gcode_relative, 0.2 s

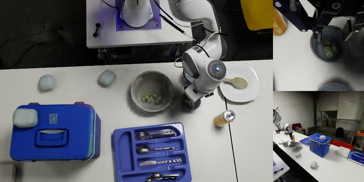R 486 274 113, 1 -1 -100, -11 -99 0, 45. Camera 789 0 1248, -28 0 -96, 1 100 -1

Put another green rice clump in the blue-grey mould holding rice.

G91 G1 X-0.1 Y0.4 Z-0.1 A0.2 B-0.2 C-0.1 S44.6
